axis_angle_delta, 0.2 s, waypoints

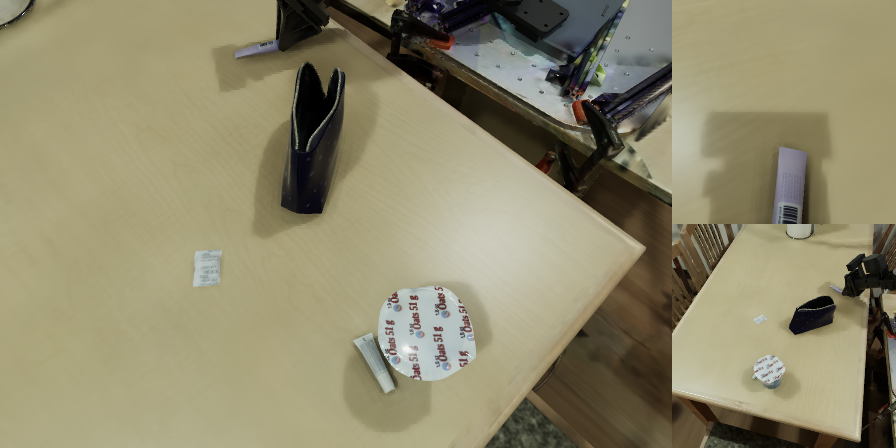R 335 -183 16, 72 -36 -59, -44 -90 1, 16. Camera 656 320 542, -28 -34 -90, -75 66 -2

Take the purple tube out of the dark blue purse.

position: 0.2 -0.2 0.5; rotation: -0.49 -0.87 -0.03 2.2; gripper: 0.9
